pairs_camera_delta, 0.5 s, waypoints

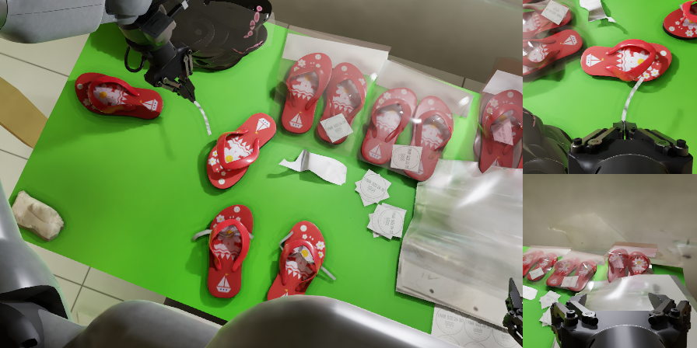R 401 158 856, 8 -66 75, 99 10 -2, 89. L -129 -139 1115, 30 48 82, -64 74 -20, 4. Camera 1100, 0 -25 -97

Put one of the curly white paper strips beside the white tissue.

L: position x=-170 y=+74 z=-20 rotation rx=+0.2 ry=-6.1 rz=-23.2 grip=-4
